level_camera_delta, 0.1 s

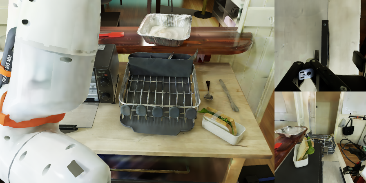R -326 632 650, 35 92 20, -4 23 -97, 62. Camera 713, -1 60 80, 100 2 0

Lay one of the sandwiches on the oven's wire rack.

R499496503500500500501
